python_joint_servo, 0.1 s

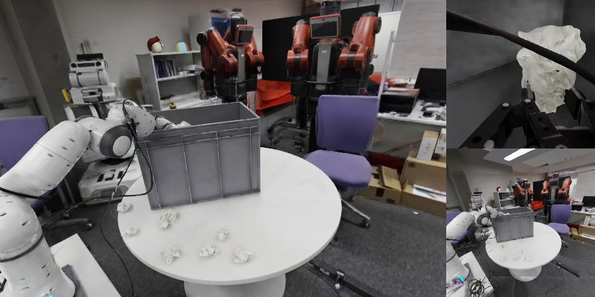R joints 6 55 15 -67 7 90 -113, 574 240 112, -56 16 -81, -67 -66 34, 40. Camera 63 -768 745, 64 65 -40, 69 -72 -7
arm.servo_j([0.101, 0.966, 0.261, -1.165, 0.123, 1.576, -1.977])
arm.gripper.move(0.040)

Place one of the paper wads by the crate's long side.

arm.servo_j([0.102, 0.961, 0.263, -1.171, 0.122, 1.585, -1.974])
arm.gripper.move(0.000)
